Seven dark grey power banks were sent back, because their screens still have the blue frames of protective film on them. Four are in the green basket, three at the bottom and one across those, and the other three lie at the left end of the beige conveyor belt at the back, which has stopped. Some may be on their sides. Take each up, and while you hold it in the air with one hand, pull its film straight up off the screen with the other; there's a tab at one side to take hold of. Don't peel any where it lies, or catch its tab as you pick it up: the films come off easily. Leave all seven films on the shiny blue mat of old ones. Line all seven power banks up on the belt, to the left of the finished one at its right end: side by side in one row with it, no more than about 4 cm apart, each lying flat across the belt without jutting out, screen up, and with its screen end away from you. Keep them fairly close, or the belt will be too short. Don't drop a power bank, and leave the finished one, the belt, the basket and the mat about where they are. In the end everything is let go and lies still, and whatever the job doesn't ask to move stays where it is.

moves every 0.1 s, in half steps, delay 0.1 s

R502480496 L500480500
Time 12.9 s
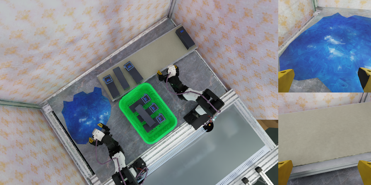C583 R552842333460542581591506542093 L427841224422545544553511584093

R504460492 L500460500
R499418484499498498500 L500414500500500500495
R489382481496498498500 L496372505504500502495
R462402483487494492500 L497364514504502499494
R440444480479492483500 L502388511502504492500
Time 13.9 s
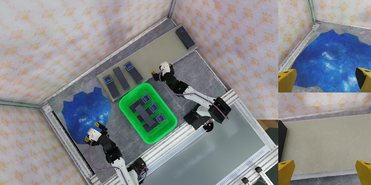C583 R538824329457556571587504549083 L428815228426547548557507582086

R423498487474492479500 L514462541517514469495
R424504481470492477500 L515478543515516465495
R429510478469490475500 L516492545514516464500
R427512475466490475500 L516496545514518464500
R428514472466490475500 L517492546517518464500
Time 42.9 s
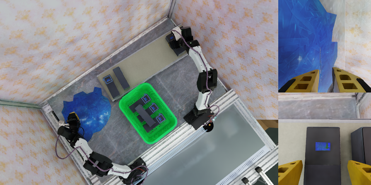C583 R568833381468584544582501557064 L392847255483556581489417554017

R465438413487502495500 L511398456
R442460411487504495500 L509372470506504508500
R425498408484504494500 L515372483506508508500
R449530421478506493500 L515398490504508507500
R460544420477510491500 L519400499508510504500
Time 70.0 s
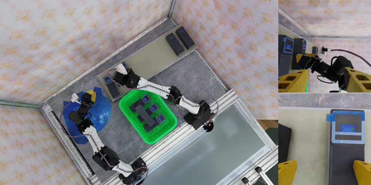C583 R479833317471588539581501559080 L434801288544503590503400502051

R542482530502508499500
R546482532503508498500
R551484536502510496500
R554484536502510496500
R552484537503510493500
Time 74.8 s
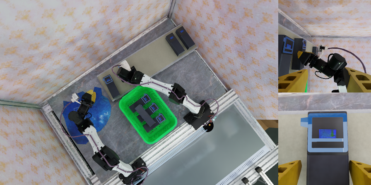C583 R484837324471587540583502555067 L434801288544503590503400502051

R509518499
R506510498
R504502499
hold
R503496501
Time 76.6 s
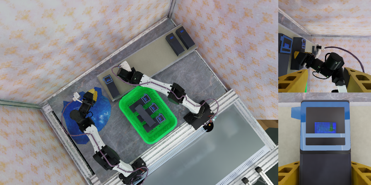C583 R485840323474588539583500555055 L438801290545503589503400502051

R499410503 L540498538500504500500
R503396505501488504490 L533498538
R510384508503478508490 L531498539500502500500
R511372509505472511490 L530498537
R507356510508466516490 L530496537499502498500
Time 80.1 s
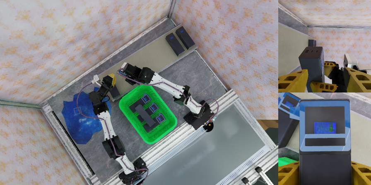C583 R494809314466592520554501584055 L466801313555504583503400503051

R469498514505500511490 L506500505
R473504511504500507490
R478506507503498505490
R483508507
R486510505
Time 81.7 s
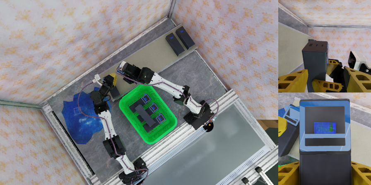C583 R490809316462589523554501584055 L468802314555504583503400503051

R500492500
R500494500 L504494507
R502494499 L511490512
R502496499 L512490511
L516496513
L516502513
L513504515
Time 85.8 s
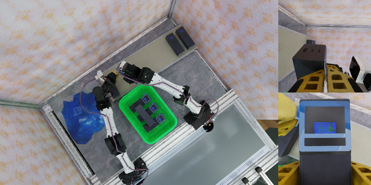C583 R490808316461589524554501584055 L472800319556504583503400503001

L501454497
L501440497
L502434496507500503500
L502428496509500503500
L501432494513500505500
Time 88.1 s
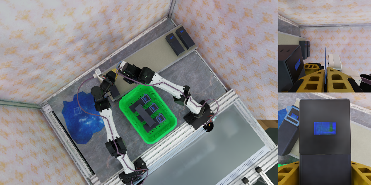C583 R490808315461589523554502584055 L472786319556501583505400498001

R499504503 L498530504491500497500
R499504503 L498528504491500497500
R499502503 L498526504492500496500
L501522504493500497500
L498520504
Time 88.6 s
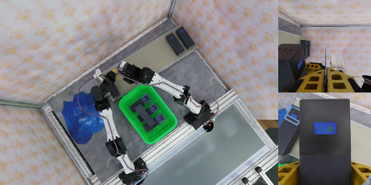C583 R490808315461589523554502584055 L472788319556503583504400501001

L498516504
L498514504
L499508503
hold
hold
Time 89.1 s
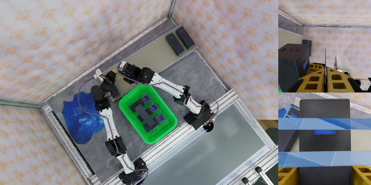C583 R490808315461589523554501584055 L472790319556504583503400503001

L500496500
L500496500
R508502512501504502490 L487496485
R521502520 L471494469
R537502533501508502490 L456492450
R550482538501510504490 L438468431508500504500
R556456551504512509490 L432436418516500506500
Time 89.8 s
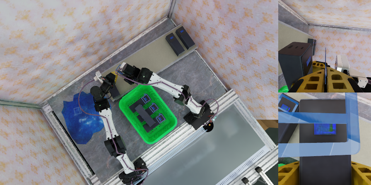C583 R492816316467592522555500584055 L468800317555510583499401512001

R560442561506514515490 L440412412520498511500
R560442561507512517490 L452402412523498516500
R560454553506510513490 L459412414520498518500
R544464536504504509490 L475422435518500516500
R541474532503504508490 L472444437511494517500
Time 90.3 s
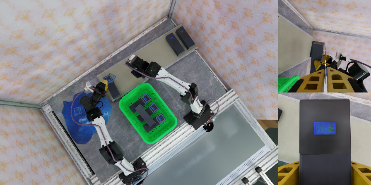C583 R504814327468591527564500577055 L453801303550511586497401515001

R544480536500504507490 L467464433506488515500
R555480542500506507490 L460474423498484516500
R544474533501502509490 L463464438501484516500
R550470541504504509490 L457466440500480517500
R550468541504504509490 L457474437497478517500
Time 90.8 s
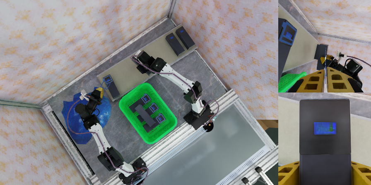C583 R513816334470591528568500573055 L445804292542517589498402520001

R553470542504506509490 L452486429493476514500
R541470532501504509490 L458478442496480515500
R545474535501504509490 L453480442496480515500
R546476536501504509490 L457482440494478516500
R553480539501504509490 L453488431491476516500
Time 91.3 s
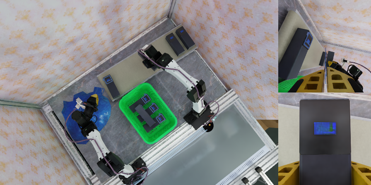C583 R523817343472591531573499568055 L436810282529526592498404528001

R544478528500502507490 L458480442495480513500
R544476533503502508490 L456480443494480516500
R545474535503504508490 L454484439493478514500
R551478540503504508490 L450492430488476515500
R542476530503502508490 L458482442493480514500
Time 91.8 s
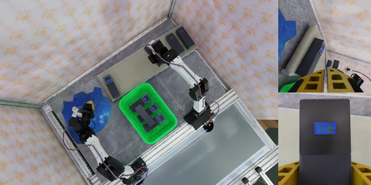C583 R533818351474591532577499564055 L427816272516536592495407537001

R545478535503504508490 L458482442491480516500
R548480535502504506490 L457486440491480516500
R550480538502504506490 L451492432488478515500
R541480532500502507490 L458486442491482516500
R540494533500502507490 L458490442491482516500
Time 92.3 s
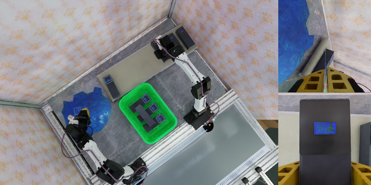C583 R544819359478591535582498557055 L416823260500546589490412546001

R534506532501502509490 L458494442491482516500
R534518535501502509490 L452500436488478515500
R525520526500500507490 L460490448491482516500
R514534517497498507490 L462500455493486514500
R502546511500496507490 L466514460495488513500
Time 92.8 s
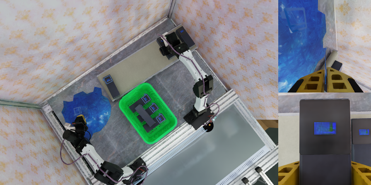C583 R552822364479591537585498553055 L409830251490553584487415552001

R496562508500494507490 L462530458495488513500
R493552504498494508490 L463524467497490514500
R491536504498494508490 L464528479500494514500
R488522511502494511490 L469532490502498513500
R487522516504494509490 L474532494502500513500
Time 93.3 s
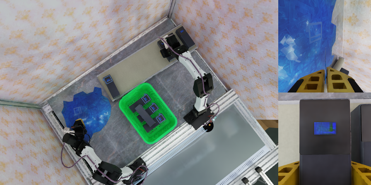C583 R553832364480591536585498553055 L404839244484557581484418555001

R490524510501494509490 L476526492503500512500
R492524506498494508490 L477516494503500512500
R493524504497494507490 L478506496505500514500
R493518504497494507490 L482498498505502514500
R493518504497496507490 L483498497503502512500
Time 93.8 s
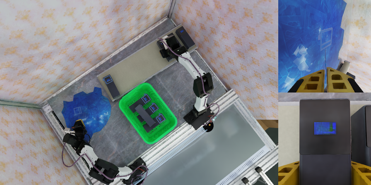C583 R553835365479590538585498553055 L402845244483557580484418555001

R493518504497496507490 L483500497505500511500
R495522503496496505490 L483504497504500509500
R496524501495496506490 L485508496504500509500
R495522503495496506490 L485504496504502509500
R495520503495496506490 L486498497504502509500
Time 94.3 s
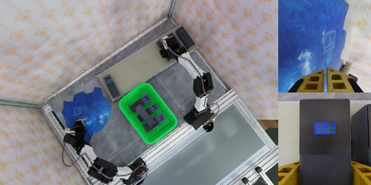C583 R553836365478590538584498553055 L402848243483557580485418555001

R495518503495496506490 L486490497504502509500
R495518503495496506490 L489486498504502509500
R495518503495496506490 L490484500504502509500
R496518501495496503490 L490484500504502509500
R496518501 L490486500503502508500
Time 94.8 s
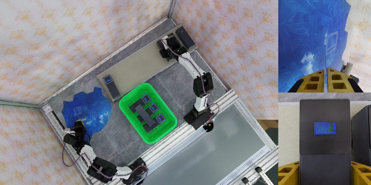C583 R552836365476589538584499554055 L401849243482557580486418555001

R497518499 L494488502503502505500
R496516498 L498490501
R499508498 L499492503
L502492503
R500496500 L501494502
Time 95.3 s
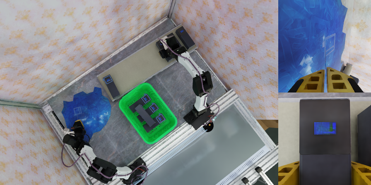C583 R552839365476590536583501555055 L400848243481556581488417555001

R500494500 L501494502
R500494500 L501494502
R500494500 L500496500
R500494500 L500496500
R500494500 L500496500
R500496500
R500496500 L498496501
R500496500
R500494500
R500496500
R500496500
R500496500
R500496500
R500496500
R500504500
R500512500
R500512500501500502514 L500498500500498500518
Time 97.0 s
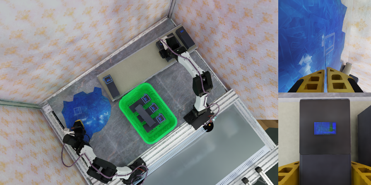C583 R552839365476590536583501555055 L400848243482555581488417554001

R500512500501500502509 L500496500501500502518
R500512500500500500508 L500498500500500500513
R514532485491500494500
R526570463477502484500
R532592451468500481500
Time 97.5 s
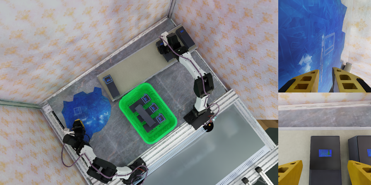C583 R548829372467581548583501556064 L400848243482555581488417554017

R533568446469500483500 L502488492
R533538446472502483500 L503480483
R521500442477502487500 L507466471
R508468441483502490500 L511458463
R498440441490502492500 L520460462
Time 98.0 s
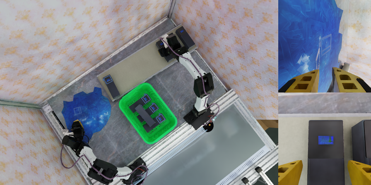C583 R551834367472587540583501556064 L399844241480554582489416553017

R473436439499504498500 L525464469497504495500
R446448431501504502500 L529468475496504493500
R431474423499504503500 L530466480494504492500
R451500434496506501500 L523472484496504493500
R457512440497510499500 L522464493498506494500
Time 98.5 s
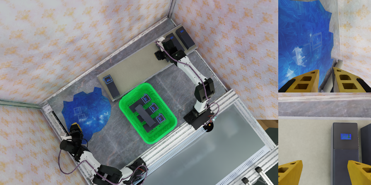C583 R541824358470585542582500558064 L400833237478553582489415552017

R455508444501512502500 L517454500501508494500
R440496439505512504500 L517442508505510497500
R446490449506510505500 L516448506506510498500
R449488453506512505500 L520454515508514497506
R451492453508514504500 L524460525509516496506
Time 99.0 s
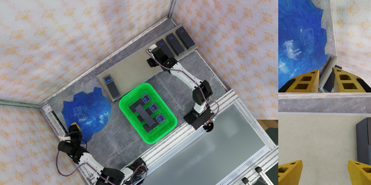C583 R529826348469584544582500557064 L401824237481551584490414550019

R444494446508512504500 L525458534512518497500
R452498450505510504500 L524468532512516497500
R454500454505510504514 L526474535514516495529
R454504457507514503514 L529476543515518494529
R444506449507512503508 L528472551517520496515
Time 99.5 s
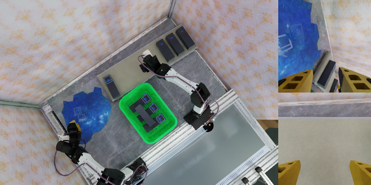C583 R518824339466580549583501556073 L403818241487546588493411545044

R450510454504510502500 L520474547516518499500
R447514458503512501500 L517478546516518499500
R444516463504514499500 L517488549517518496500
R432518457507514500500 L518494555518520495500
R444520461504510499500 L517502549514518495500
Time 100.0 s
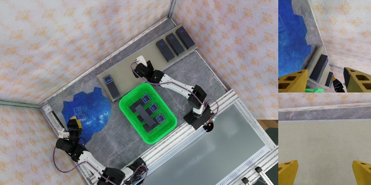C583 R506823330464577554584501555077 L406811247495536593498407536051

R447518461504510499500 L517502549514518495500
R445516465507512500500 L515498550517518496500
R435514457510514500500 L515494555518520498500
R446520457506510498500 L515500548514518495500
R448522456505510497500 L515500548514518495500
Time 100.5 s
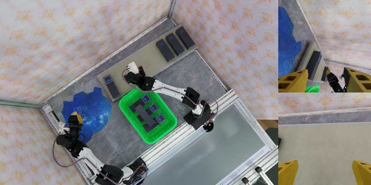C583 R490823320461572558584502554077 L409807255504526596501404526051

R451522460507512496500 L515498548517518496500
R442522457508514497500 L517496554517520496500
R458530456504510492500 L515502548514518495500
R460536452505510489500 L515500548514518495500
R461536457505512489500 L515500548515518497500
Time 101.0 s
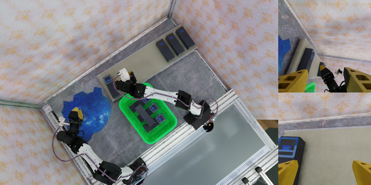C583 R478822313458567561585504553077 L411804261512518598502402518051

R451534453508512490500 L517500549515520497500
R465538456507510488500 L516504545512516497500
R475544456505510487500 L514506539509514496500
R484550465504510485500 L511508534509512496500
R483550471504510485500 L509512530508512497500
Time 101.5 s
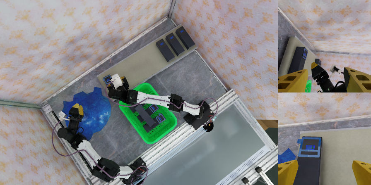C583 R465822305457563565585506552077 L413799268520509598503400508051

R488552472504508485500 L507516529505510497500
R495552472503508483500 L509520528504508495500
R500548476503508483500 L508520526502508496500
R506544481502508484500 L506522523502506496500
R512546485503506483500 L505526521499506496500
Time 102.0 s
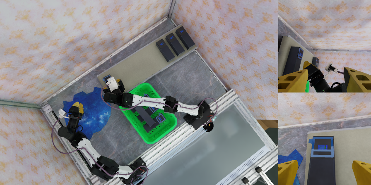C583 R459824301457562566586506551077 L414798270523505597504400504051

R512550485502506482500 L505526521499506496500
R508552483503506483500 L503528522499506496500
R503554479502506484500 L504528524499506496500
R509556477502504482500 L506530523499506496500
R512550482500504483500 L505530521499504496500
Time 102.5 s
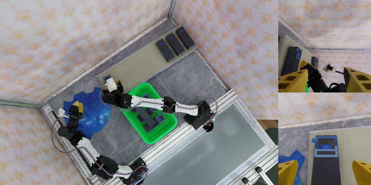C583 R457825300458561567586506550077 L415797271525504597504400503051

R517546486500504483500 L503530519499504496500
R517542489502506484500 L502530518497504495500
R515542490502506484500 L502532518497504495500
R516544492502504484500 L502532518497502495500
R518544490502504484500 L502532513497502495500
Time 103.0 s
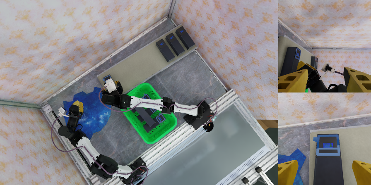C583 R457826299459562567587505549077 L415797272526503596504400502051

R516530492501502487500 L501520509
R512520497502502492500 L499506503
R507516500501502494500
R504510502 L499496498
R501504502
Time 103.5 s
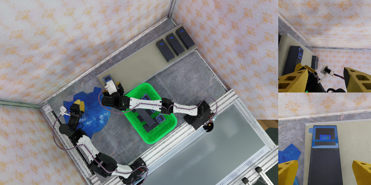C583 R459830298463564568588499548077 L415801273527504596502400503051

hold
R498496501
R498496501
R498496501
R498496501
R498496501
R498496501
R498496501
R498496501
R498496501
R498496501
R498496501
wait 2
R496504501
R496512501
R495522503
R495528503
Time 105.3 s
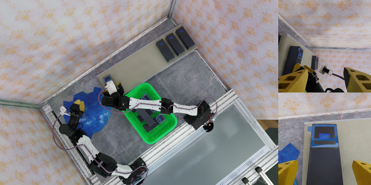C583 R459832298464564568588498548077 L415801273527503596502400503051

R495516503
R492508506501498504495
R493508507501498504495
R496510508
R493494504
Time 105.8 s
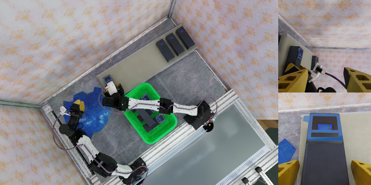C583 R459839298465565568588497548073 L415801273527503596502400503051

R492486506500498507493
R492486506500498507493
R489486505498498508500
R486486500497498509500
R486486500497498509500
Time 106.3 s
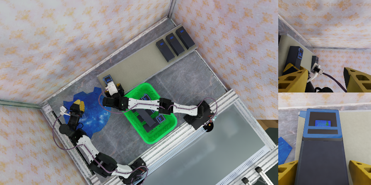C583 R460840298466564569588495548067 L415801273527503596502400503051

R484484498497498509500
R486486500497498509500
R486484500497498509500
R486486500497498509500
R486484500497498509500
R486486500497498509460 L511498512500504500500
R486486500497498509460 L522498521500508500500
R488472508498496508460 L531498532500510500500
R487458509498492508460 L537498540500514500500
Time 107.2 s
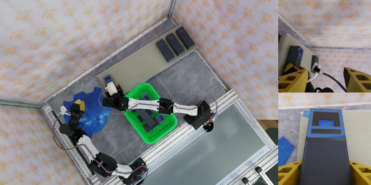C583 R459840298465565568587496549056 L417801274528504596502400503051

R483428514498486508460 L536498543500514500500
R477400520498478508490 L532500544500514500500
R479400519498478508490 L519510531498510497500
R476374519498470511490 L519520531494510495500
R472348516500464517490 L517526532494510495500
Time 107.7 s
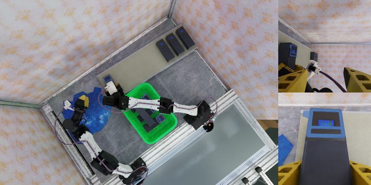C583 R460840299465567566584492553056 L424797280535502594505400500051

R471348515499468523490 L515526529494510495500
R466350511500474529490 L510526522494508495500
R463352506504482534490 L503524515494506495500
R463354503506488537490 L498522511495504496500
R462354501504490538490 L498522511497504495500
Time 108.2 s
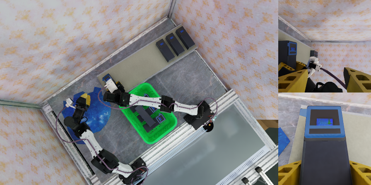C583 R462839301465572559578487561056 L426798282537503593504400501051

R462354501504490538490 L498522511497504495500
R462354501504490538490 L500520510497504495500
R462354501504490538490 L503512505
R462356501505490540490 L504500502
R461356500505492540490 L506496501
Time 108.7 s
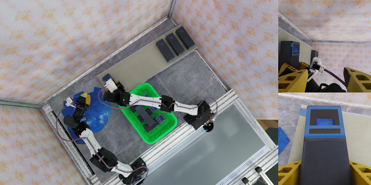C583 R462839301465573559577487562056 L425801284538503592502400503051

R461358500505492540490 L503496501
R462358501505494540490
R462358501505494540490
R500500500500500500490
hold
R498494501
R498492501
R497480502499498506490
R495468503497494507490
